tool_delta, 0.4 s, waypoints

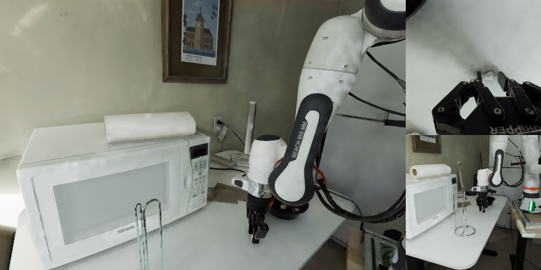R 189 505 535, 0 100 0, 8 0 -100, 39. Camera 520, 1 29 96, 100 -4 0

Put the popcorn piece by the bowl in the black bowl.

R500500498500500500481
